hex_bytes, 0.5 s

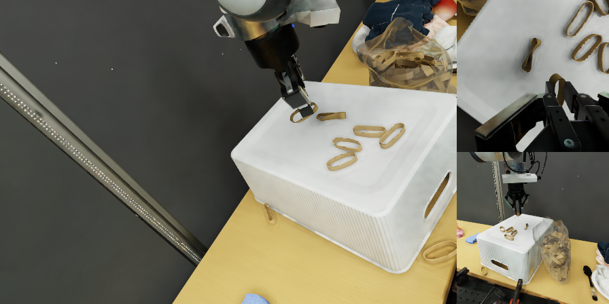R -21 337 474, 5 100 2, -7 3 -100, 20. Camera 573, -31 59 75, 89 46 0

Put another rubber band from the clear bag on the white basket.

74083C8E57F580E802FFF
